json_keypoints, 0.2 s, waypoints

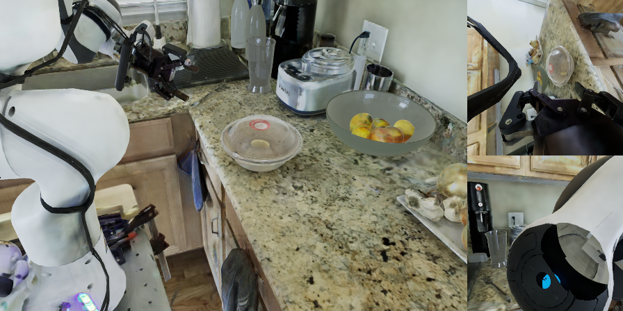R 341 386 189, 66 -65 -37, -27 26 -93, 88. Camera 90 -454 611, 32 73 -60, 92 -40 0
{"arm": {"points": [261.5, 464.1, 234.1, 355.3, 372.0, 239.7, 326.2, 399.7, 139.3]}}

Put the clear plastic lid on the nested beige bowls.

{"arm": {"points": [260.7, 462.5, 235.7, 354.7, 370.5, 241.1, 325.6, 398.3, 140.9]}}
